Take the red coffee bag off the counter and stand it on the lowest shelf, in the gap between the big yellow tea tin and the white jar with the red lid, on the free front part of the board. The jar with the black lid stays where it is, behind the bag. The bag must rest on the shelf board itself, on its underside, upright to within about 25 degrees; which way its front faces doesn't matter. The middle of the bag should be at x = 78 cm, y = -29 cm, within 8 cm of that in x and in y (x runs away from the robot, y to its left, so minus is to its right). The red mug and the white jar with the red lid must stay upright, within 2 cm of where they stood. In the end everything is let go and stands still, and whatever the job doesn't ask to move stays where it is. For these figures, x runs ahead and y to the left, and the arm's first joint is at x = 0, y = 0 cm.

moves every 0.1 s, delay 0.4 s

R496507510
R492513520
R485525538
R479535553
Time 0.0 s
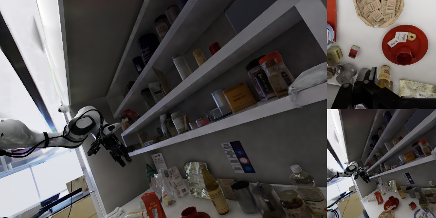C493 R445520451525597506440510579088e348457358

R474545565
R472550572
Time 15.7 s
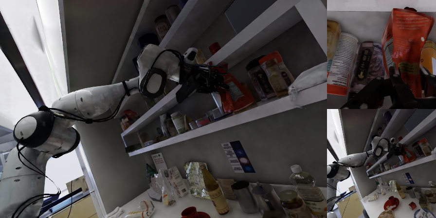C493 R573489403570566526458510590028e410463390

R508501496
R507502497
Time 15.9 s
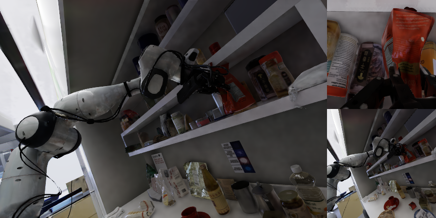C493 R573489403570566526458510590028e411463391

R506502499
R503501500
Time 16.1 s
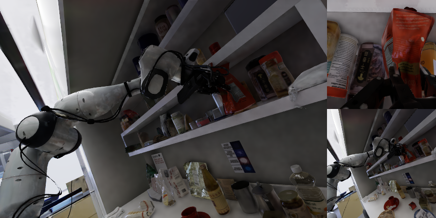C493 R574490403570566525458510590028e411463391

hold
hold
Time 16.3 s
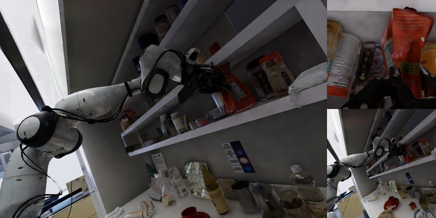C493 R574490402571566525458510590028e412464391

hold
hold
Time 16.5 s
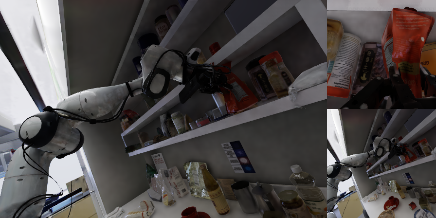C493 R575490402571566524459511590028e413464392

R499500500501500501540
R499500500501500501540
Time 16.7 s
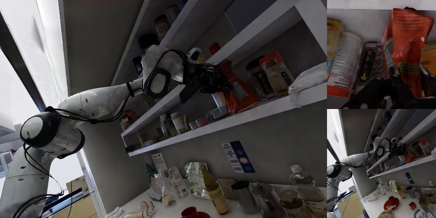C493 R576490402571566524459512590028e413465392

R499500500501500501540
R499500500501500500535
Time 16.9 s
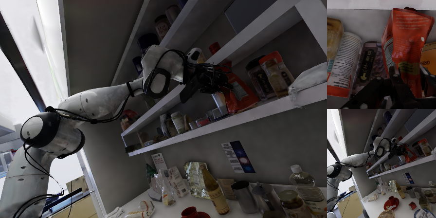C493 R576490402571566524459512590028e413465392

R499500501501500500526
R499500501500500500518
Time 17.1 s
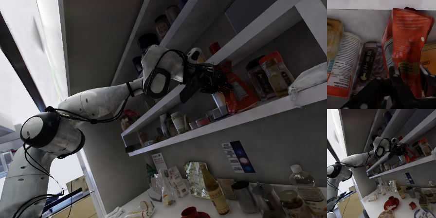C493 R576490402571566524459512590028e413465392

R499500501500500500509
hold
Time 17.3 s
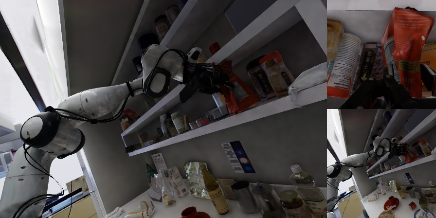C493 R576490402570567524459511590048e414465392

hold
hold
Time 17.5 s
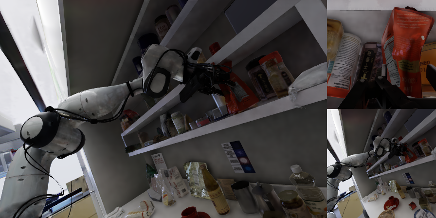C493 R576490402570567524459511591065e414465392

hold
hold
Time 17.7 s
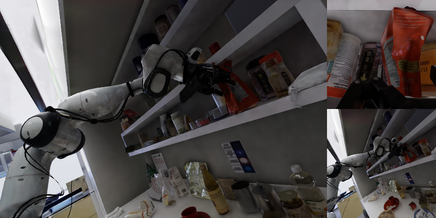C493 R576490402570567524459510591071e414465392

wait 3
R491498495
R482495491
R464489482
R448484475
R435481472
R430482474504498501500
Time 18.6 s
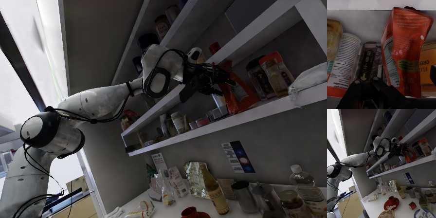C493 R575490402570567524459511591071e413464391

R444493485506496501500
R452498493507494501500
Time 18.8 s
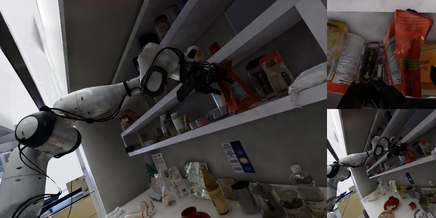C493 R572487399571567522460513591071e409462389

R460499498506494500500
R472501503503496500500
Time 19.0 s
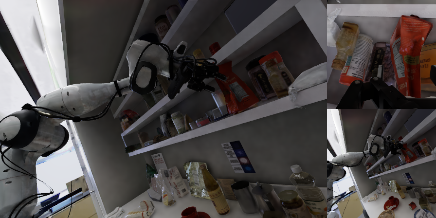C493 R567483395572567518462515591071e404458385

R483503505502497500500
R491506505
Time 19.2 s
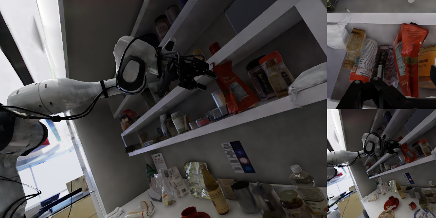C493 R557479389572567518463514592071e394454369

R496509503
R499510502
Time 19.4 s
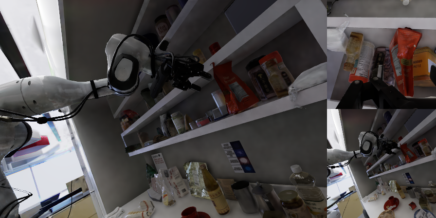C493 R551478388571567522461512591071e390454360

R499509501
R500507501
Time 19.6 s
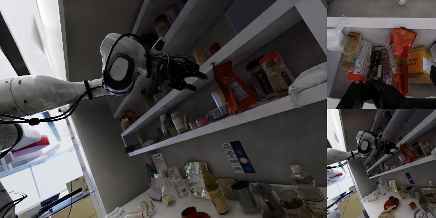C493 R549476389571566524459510591071e388454356

R501503500
hold
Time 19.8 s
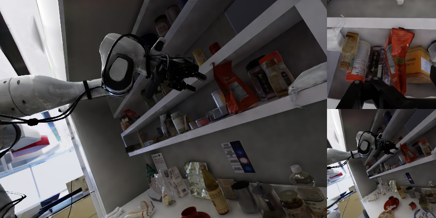C493 R548477389570566525459510591071e388454356

hold
hold
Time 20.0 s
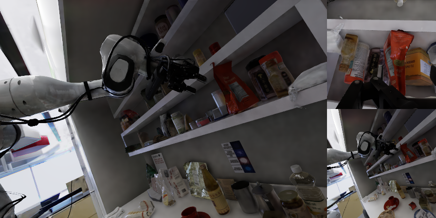C493 R548478389570567525459510591071e388454356

hold
hold
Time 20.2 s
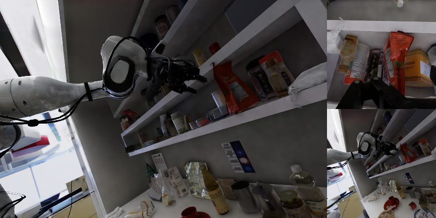C493 R548479389570567524459510591071e388454356

hold
hold
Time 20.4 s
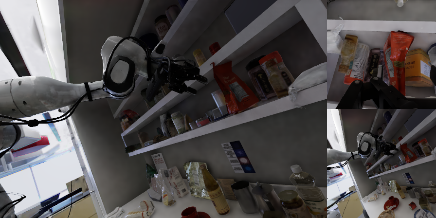C493 R548479389570567524459510591071e388454356

hold
hold
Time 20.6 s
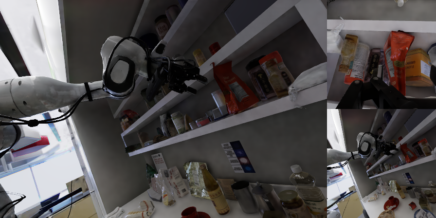C493 R548479389570567524459510591071e388454356

hold
hold
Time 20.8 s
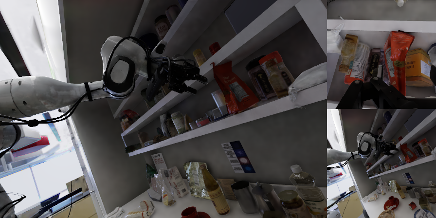C493 R548479389570567524459510591071e388454356

hold
hold
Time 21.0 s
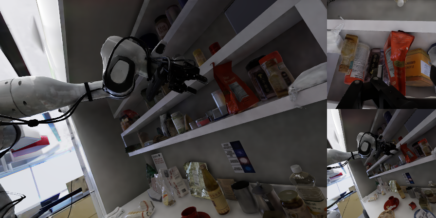C493 R548479389570567524459510591071e388454356

hold
hold
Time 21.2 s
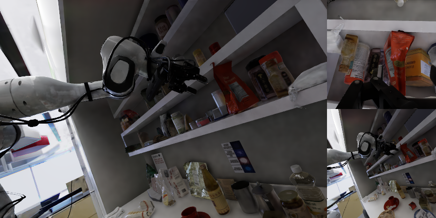C493 R548479389570567524459510591071e388454356

done
